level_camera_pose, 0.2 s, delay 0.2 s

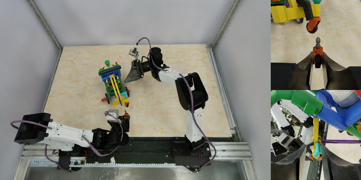R -73 731 478, -94 -1 -33, -20 83 53, 30. L -78 826 308, 28 21 94, 92 -35 -19, 17. Camera 946, -3 87 49, 100 4 0
R482683369406499467480583553030 L480706327528521594592465481017

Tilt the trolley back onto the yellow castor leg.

R477686366406498465479584551030 L471709330520523595594468489003
